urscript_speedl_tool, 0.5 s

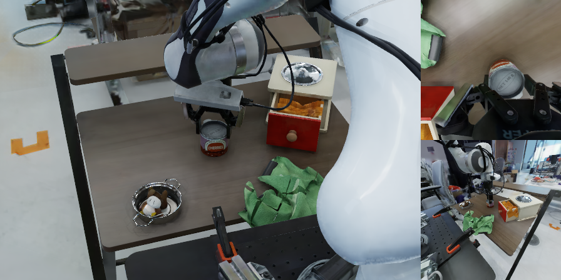R 7 845 1025, 0 100 1, -97 0 23, 66. Camera 898, 0 65 76, 100 0 0

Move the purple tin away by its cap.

speedl(in_tool([-0.001, 0.003, 0.003, -0.01, -0.01, 0.00]), a=5)
rq_move(62)
